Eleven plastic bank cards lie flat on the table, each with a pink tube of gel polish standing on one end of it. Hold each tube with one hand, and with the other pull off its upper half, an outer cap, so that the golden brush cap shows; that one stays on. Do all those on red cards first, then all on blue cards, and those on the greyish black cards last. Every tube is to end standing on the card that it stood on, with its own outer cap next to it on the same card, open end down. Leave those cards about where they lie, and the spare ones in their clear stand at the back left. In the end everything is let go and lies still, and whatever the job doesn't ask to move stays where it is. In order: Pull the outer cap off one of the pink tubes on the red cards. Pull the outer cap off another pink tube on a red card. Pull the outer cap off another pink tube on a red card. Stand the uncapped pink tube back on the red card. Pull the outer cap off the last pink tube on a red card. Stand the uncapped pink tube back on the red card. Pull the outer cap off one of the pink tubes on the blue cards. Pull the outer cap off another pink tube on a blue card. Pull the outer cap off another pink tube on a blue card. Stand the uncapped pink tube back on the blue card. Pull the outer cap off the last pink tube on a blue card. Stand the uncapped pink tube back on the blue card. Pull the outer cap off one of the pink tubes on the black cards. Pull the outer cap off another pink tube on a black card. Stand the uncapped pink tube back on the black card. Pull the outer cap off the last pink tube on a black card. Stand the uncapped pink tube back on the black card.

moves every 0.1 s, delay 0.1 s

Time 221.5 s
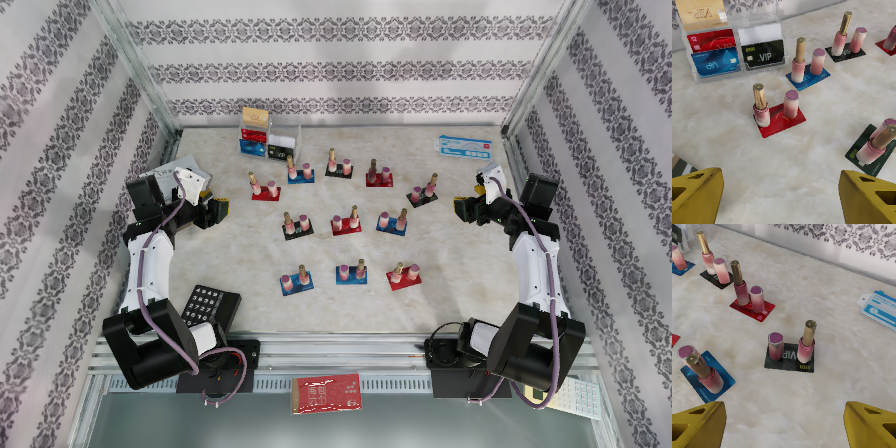C560 R573691381457548576587498550058 L422694388541551576588501452057

hold
hold
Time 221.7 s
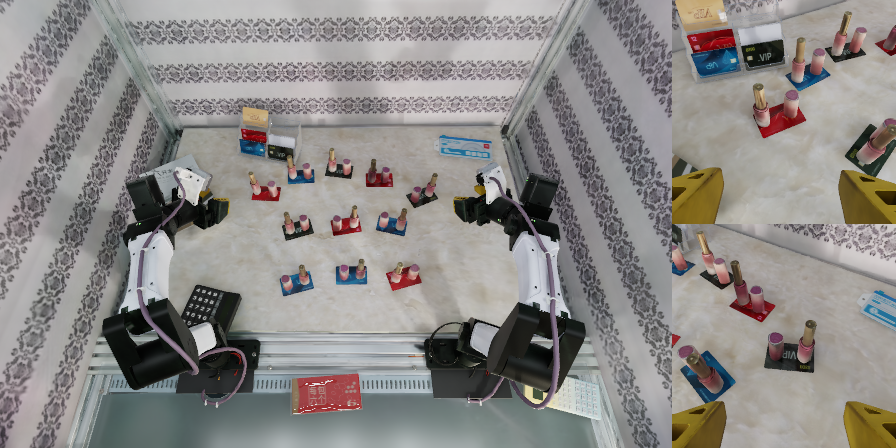C560 R573691381457548576587498550058 L422694388541551576588501452057

done
